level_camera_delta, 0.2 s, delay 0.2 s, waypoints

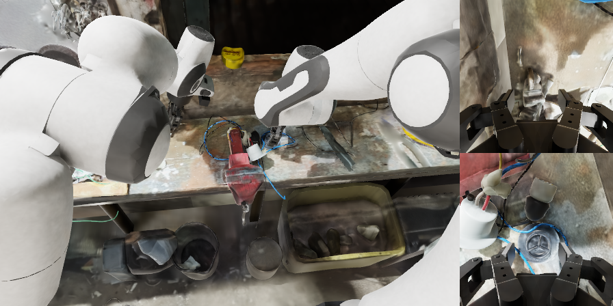R 138 754 559, -14 99 3, 25 1 97, 58. L -191 740 611, -37 93 -5, 14 0 -99, 57. Camera 799, 0 84 55, 100 0 0

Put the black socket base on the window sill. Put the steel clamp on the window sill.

R498514506501500498501 L494523506500500500499
